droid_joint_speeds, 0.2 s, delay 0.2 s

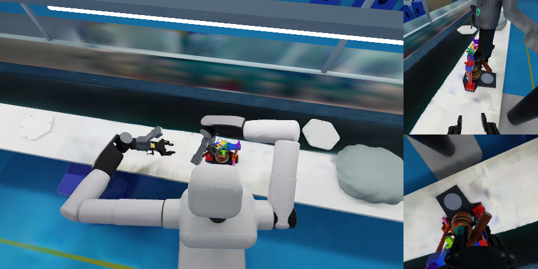R joints 115 8 -120 -92 34 11 65, 358 33 214, 0 0 -100, 53 85 0, 34. L joints -112 89 126 -107 -53 7 -58, 364 232 243, 18 -74 -64, -97 -23 0, 40. Camera -113 34 1297, 47 3 -88, 2 -100 -2

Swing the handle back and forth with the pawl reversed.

[0.26, 0.63, -0.18, -0.81, -0.71, -1.03, -0.11, 0.53, 0.00, 0.00, 0.00, 0.00, 0.00, 0.00, 0.00, 0.43]
